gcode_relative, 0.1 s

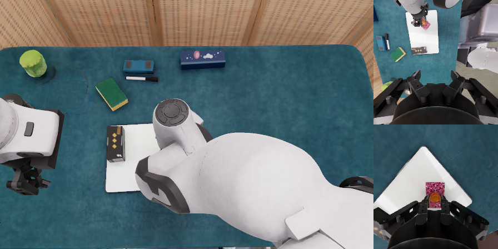R 433 17 31, -1 1 -100, -61 -79 0, 27. L 335 262 315, 0 0 -100, -100 -4 0, 85. Camera 213 -19 857, 37 0 -93, 4 -100 1

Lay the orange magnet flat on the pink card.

T1 G91 G1 X-0.1 Y0.0 Z0.4 A0.0 B0.0 C0.0 S4.3
